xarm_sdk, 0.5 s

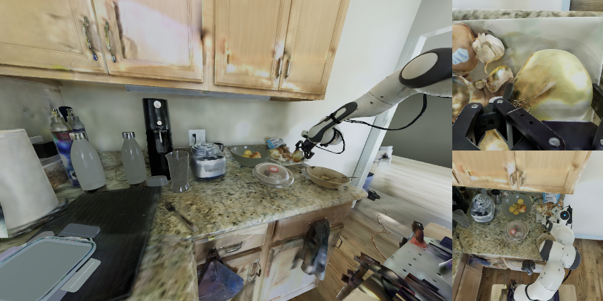R 721 -243 64, 47 -3 -88, -88 6 -48, 84. Camera 83 654 392, 87 -38 -31, -38 -92 4
arm.set_servo_cartesian([720.8, -242.7, 63.8, -151.6, -0.1, -93.7])
arm.set_gripper_position(808)

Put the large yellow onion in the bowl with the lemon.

arm.set_servo_cartesian([710.4, -239.2, 114.2, -151.5, 0.0, -94.1])
arm.set_gripper_position(424)
